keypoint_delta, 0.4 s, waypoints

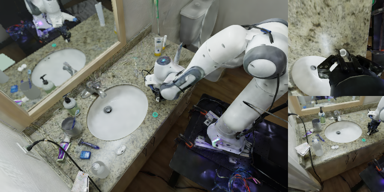R 97 957 587, 0 100 0, 68 0 -73, 30. Camera 974, 0 85 53, 100 0 0

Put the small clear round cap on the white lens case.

R473462457520500478479500522
